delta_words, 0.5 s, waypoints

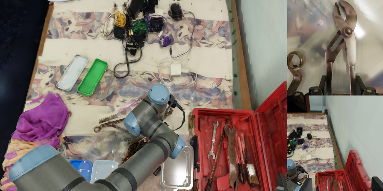R 261 429 53, 24 57 79, 97 -10 -22, 88. L 47 1139 401, -1 100 0, 72 0 -70, 46. Camera 1160, 0 90 43, 100 0 0

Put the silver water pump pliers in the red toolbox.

L right 16 up 16 away 13 close 40
